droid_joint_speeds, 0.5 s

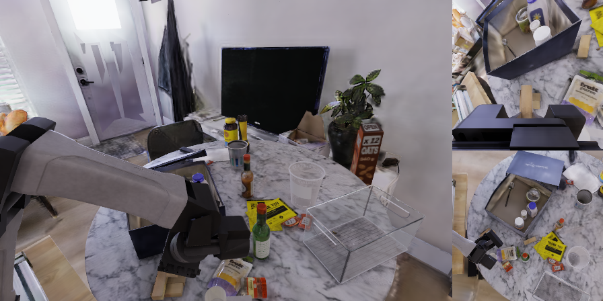R joints -36 116 81 -70 -39 -74, 285 -116 102, 21 63 -75, 59 -69 -42, 23. Camera 131 -427 554, 67 58 -45, 63 -78 -6

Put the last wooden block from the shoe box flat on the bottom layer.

[-0.01, 0.04, -0.08, 0.11, 0.00, 0.00, 1.00]
